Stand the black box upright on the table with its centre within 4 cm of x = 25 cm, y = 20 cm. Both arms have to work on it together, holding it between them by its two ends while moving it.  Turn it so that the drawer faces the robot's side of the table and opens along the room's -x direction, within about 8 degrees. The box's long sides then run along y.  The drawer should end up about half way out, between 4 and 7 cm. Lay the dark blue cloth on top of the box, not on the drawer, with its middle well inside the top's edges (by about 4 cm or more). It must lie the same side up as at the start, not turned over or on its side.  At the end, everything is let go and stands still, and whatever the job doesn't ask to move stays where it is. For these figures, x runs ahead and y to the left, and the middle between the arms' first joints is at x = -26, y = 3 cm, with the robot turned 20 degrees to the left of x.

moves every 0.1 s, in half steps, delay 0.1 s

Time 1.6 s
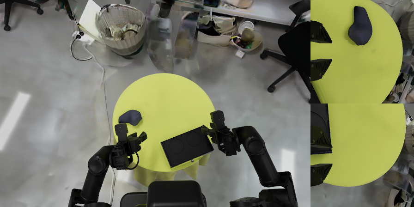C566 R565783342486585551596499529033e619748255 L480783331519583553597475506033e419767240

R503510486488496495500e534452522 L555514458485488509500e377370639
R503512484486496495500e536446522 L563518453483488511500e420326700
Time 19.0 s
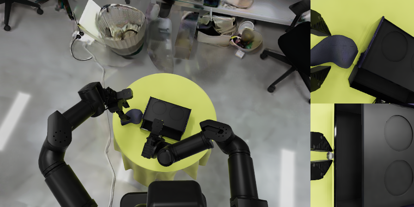C566 R503810333513591538594500467017e568718306 L459796366530595504512500401061e411693296

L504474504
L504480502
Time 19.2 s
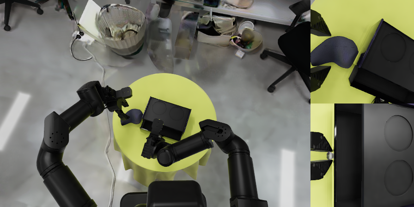C566 R503810333513591538594500467017e567717306 L459794366530595504513500401061e410693295

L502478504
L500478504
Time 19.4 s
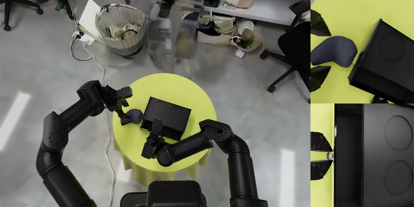C566 R503810333513591539595500467017e567717306 L459792366530595504512500401061e410692295

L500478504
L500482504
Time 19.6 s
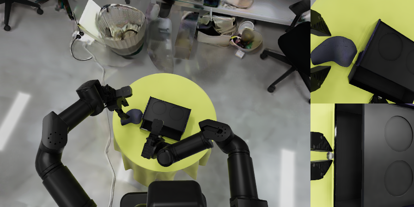C566 R503810333513591539595500468017e567717306 L459790366530595504512500401061e410691294

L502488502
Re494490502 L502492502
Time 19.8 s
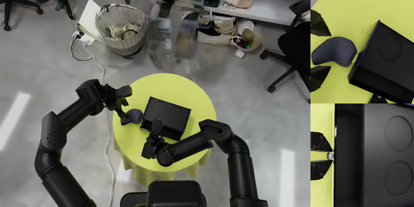C566 R503810333513591539595500468017e567717306 L459789366530595504512500401061e410691294

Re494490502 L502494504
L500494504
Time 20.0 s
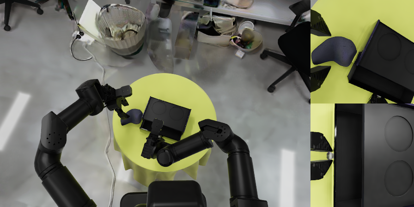C566 R503810333513591539595500468017e566716307 L459789366530595504512500401061e410691294

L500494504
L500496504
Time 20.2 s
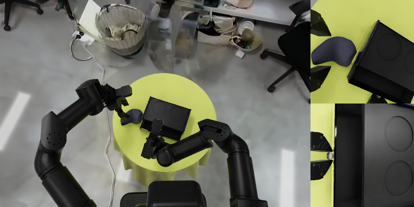C566 R503810333513591539595500468017e566716307 L459789366530595504512500401061e410691294

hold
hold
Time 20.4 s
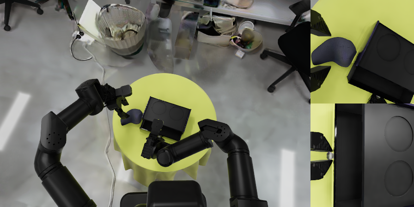C566 R503810333513591539595500468017e566716307 L459789366531595504513500401061e410690294

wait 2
R500498500500500500522 L502510500500500500540
R500498500500500500522 L500522500500498500540
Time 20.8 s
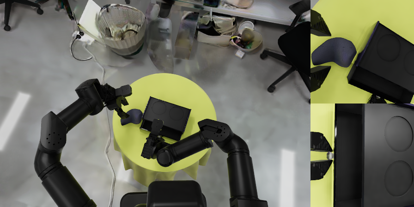C566 R503810333513591539595501468018e566716307 L459789367531595505513501401065e410691294

R501486482500502500519 L500540498498496500539
R501474464500502500508 L502550498498494500521
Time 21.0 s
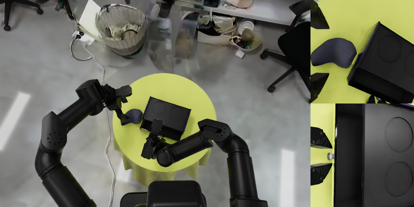C566 R503809332513591538594501467036e566715307 L459792367531595505514500401099e410692295

R513458461 L502548498500494500510
R530448470 L502542498
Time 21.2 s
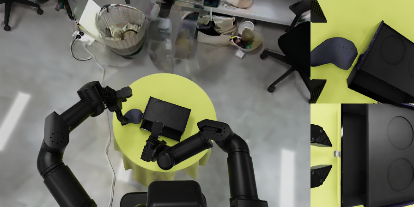C566 R503806327512592538595501468038e567714307 L459797367531595506517501401108e411695295

R541446479 L502536498498496500500
R551454486502496500500e541444507 L502536498
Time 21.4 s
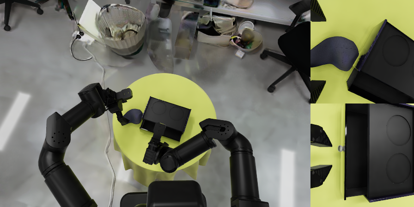C566 R506802325513592538595501467038e569711308 L460799367531595506517500402108e411696296

R562460494502492500500e552436504 L502536498500496500500
R570462499502492498500 L502536498
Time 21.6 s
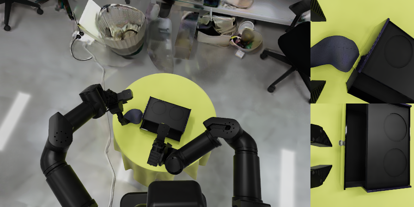C566 R510798323511591539595501470038e574706308 L460802367531595506519500402108e412698296

R570468501502492498500 L504536498
R572472499502490498500 L504538500500498500500
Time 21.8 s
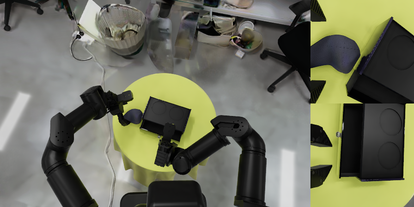C566 R517794323510591540596501473038e580701308 L460805367531595506520500402108e412700297

R572474499500490498500e573442483 L502538500e504532502
R574476501500488500500e574440475 L504536498e506532502
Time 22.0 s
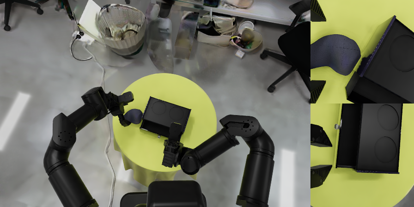C566 R523792322509591540597501477038e587697307 L460809367531595507520501402108e413702297

R577476505502488500500 L506536498
R572480503502490498500 L504534500
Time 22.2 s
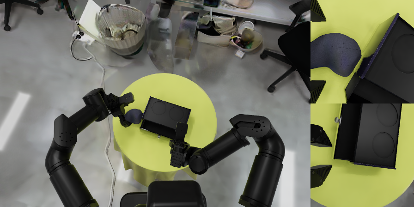C566 R532789322506591541599501483038e597690303 L461813367531595507521500402108e414706297

R546486503 L504524498500498500500
R536488503502496500500 L502512498
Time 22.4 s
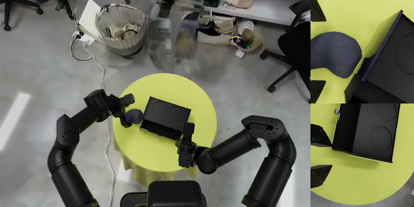C566 R536788322506591541599500485038e601687301 L461815367531595507521500402108e415707298

R534490502502494500500 L500504498
R538492501500496500500
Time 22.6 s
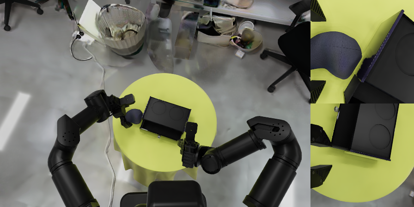C566 R540787322504591542599501488038e606685298 L461815367531595507521501402108e415707298

R530492502500496500500 L500504498
R526492502
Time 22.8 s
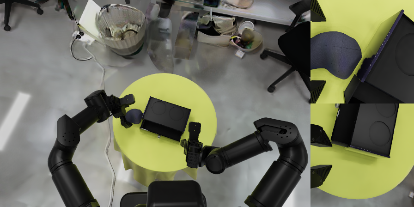C566 R543786322504591542599501490038e610684296 L461816367531595507521500402108e415707298

R520494503502498500500
R518496503502496500500
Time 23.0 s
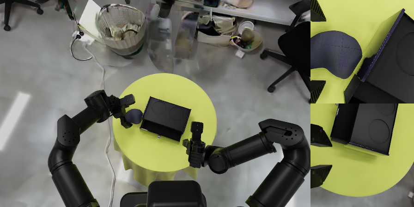C566 R544786323503591542600501490038e612683294 L461816367531595507521500402108e415707298

R518496501
R518494501
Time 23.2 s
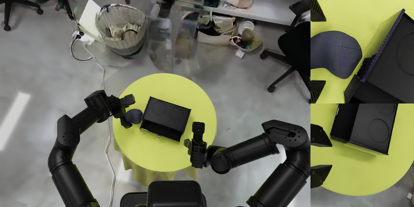C566 R546785323503590542600501492038e614683293 L461816367531595507521500402108e415707298

R516496501500498500500
R510498501e517506487
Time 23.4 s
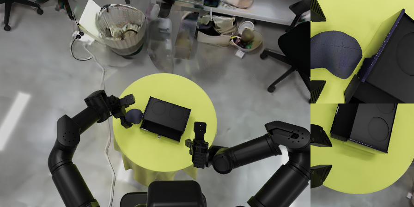C566 R547785322502591542600501493038e615682291 L461816367531595507521500402108e415707298

R506498502e510508493
hold
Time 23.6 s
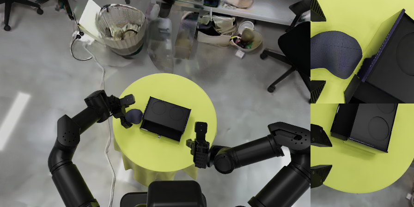C566 R548785322502591542600501494038e617682290 L461816367531595507521500402108e415707298

hold
hold
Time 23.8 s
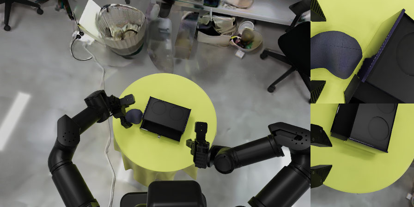C566 R548785322502591542600501494038e617682290 L461816367531595507521500402108e415707298

L500500500500500500460
L500498500500500500460
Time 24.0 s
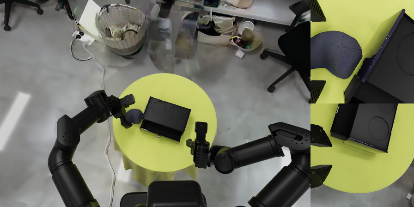C566 R548785322502591542600501493038e617682290 L461816367531595507521500402105e415707298

L500498500498500500460
L500498500500500500472
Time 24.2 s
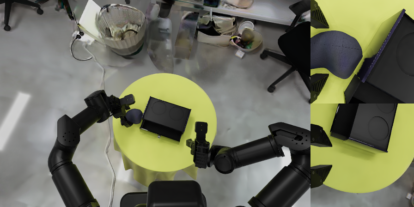C566 R548785322502591542600501493038e617682290 L461816367531595507522500402082e415707298

L500500500500500500487
L500500496498502500492
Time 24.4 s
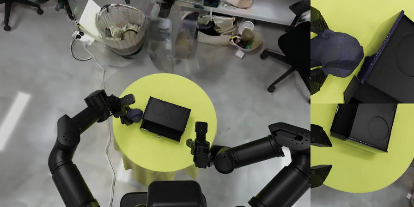C566 R548785323502590542600501493038e617683290 L461815368531595507522501402067e415707298

hold
hold
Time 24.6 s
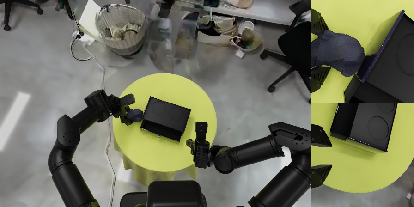C566 R548785323502590542600501493038e617683290 L461815367531595507521500402063e415707298

hold
hold
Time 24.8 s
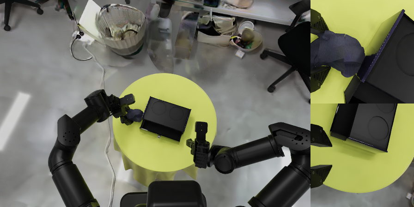C566 R548785323502590543600501493038e617683290 L461815367531595506521500402063e415707298

hold
hold
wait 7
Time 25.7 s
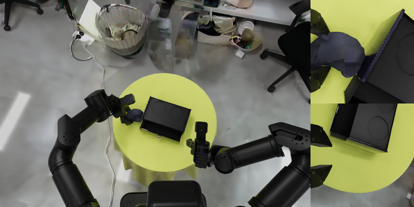C566 R548785323502590542600501493038e617683290 L461815367531595506521500402063e415707298

hold
hold
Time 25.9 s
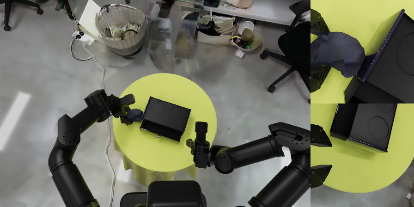C566 R548785323502590543600501493038e617683290 L461815367531595506521500402063e415707298

hold
hold
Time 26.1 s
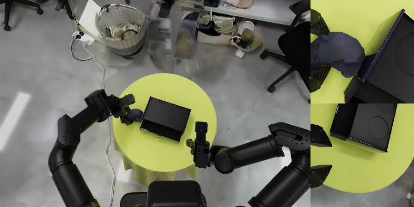C566 R548785323502590543600501493038e617683290 L461815367531595506521500402063e415707298

hold
hold
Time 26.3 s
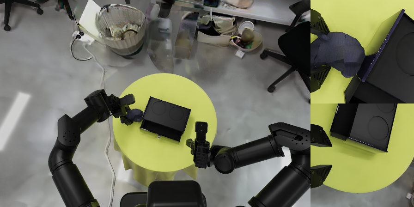C566 R548785323502590543600501493038e617683290 L461815367531595506521500402062e415707298

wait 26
L496492502
L494482502
L490466505
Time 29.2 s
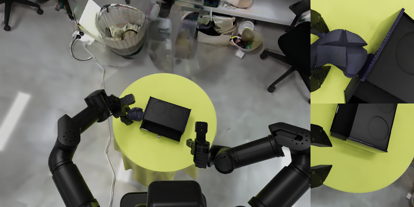C566 R548785323502590543600501493038e617683290 L461815367531595506521499402062e415707298

L486458507
L490470507
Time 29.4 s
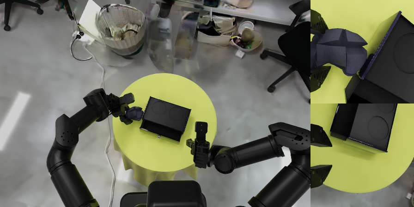C566 R548785323502590543600501493038e617683290 L460812367531595506521499402062e414705297

L494488504
hold
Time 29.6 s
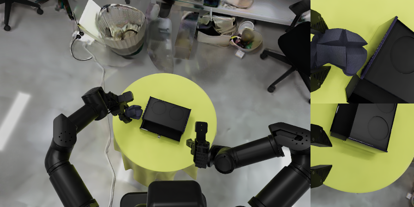C566 R548785323502590543600501493038e617683290 L460809368531595506521500402062e413704297

hold
hold
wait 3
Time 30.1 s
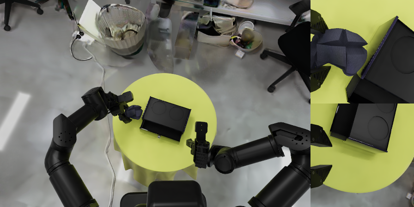C566 R548785323502590543600501493038e617683290 L460809368531595506521500402062e413704297

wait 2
L500488500
L500476500
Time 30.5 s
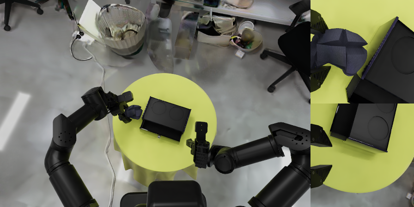C566 R548785323502590543600501493038e617683290 L459809368531595506521500402062e413703297

L500456502
L502446502
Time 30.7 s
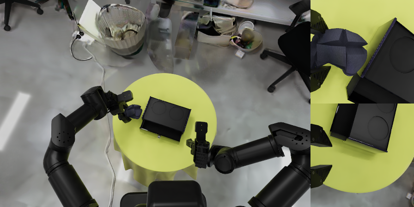C566 R548785323502590543600501493038e617683290 L459805367530595506521499402062e412701296

L508432505502502500500
L516426505
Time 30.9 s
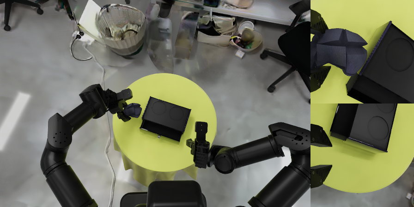C566 R548785323502590543600501493038e617683290 L459799368530595506520500402062e411697296

L530426506502508500500
L541432507502510500500
